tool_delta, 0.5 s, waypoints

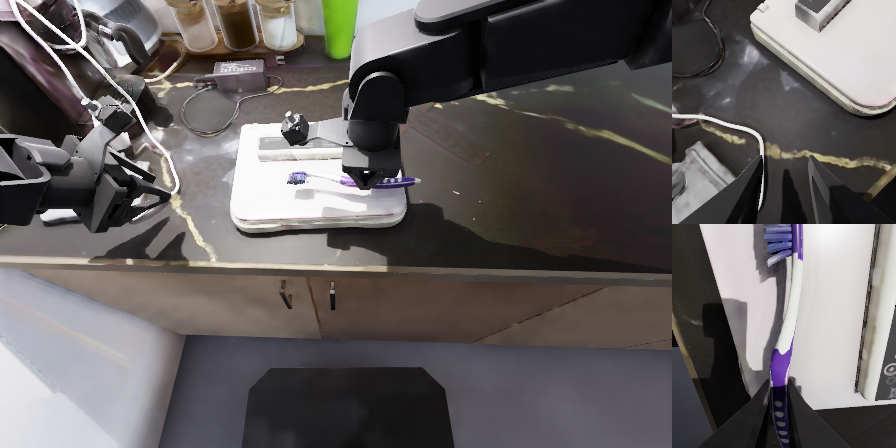R 40 339 271, -1 100 2, 8 -2 100, 12. L -257 333 253, 35 78 52, 72 14 -68, 36. Base. Camera 407, -1 86 50, 100 1 0

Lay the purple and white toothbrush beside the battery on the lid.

R536517502497501491493 L500500500499499500501
